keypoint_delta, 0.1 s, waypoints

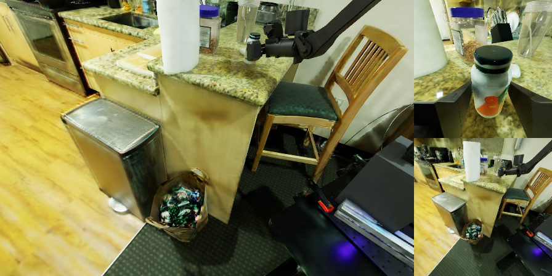R 194 253 804, -53 29 80, 83 0 55, 47. Camera 329, 3 67 74, 100 -5 0

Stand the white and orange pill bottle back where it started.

R506507458504500500483499491
